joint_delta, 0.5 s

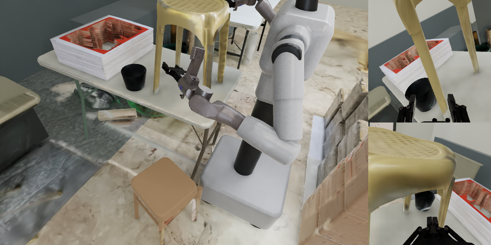R joints 1 48 20 -119 35 28 57, 427 -202 1103, 56 80 -19, 82 -52 23, 0. L joints 25 33 -12 -122 -13 -2 -31, 431 200 977, 79 -61 -5, -58 -72 -39, 55. Camera 2 953 1483, 30 -65 -70, -89 -46 5

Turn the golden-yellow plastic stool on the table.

L412612399468304695368501
